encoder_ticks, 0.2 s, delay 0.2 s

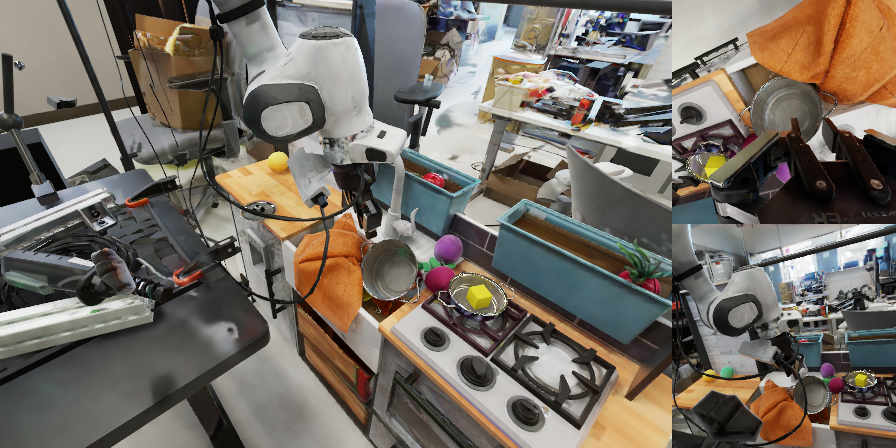R joints -7 44 -7 -116 22 173 -12, 606 -178 236, 22 -8 -97, 34 94 0, 32. Camera 238 -545 633, 50 63 -60, 79 -62 1
1971,2547,1970,727,2294,4021,1911,32

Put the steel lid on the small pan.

2013,2512,1992,657,2289,4061,1903,32
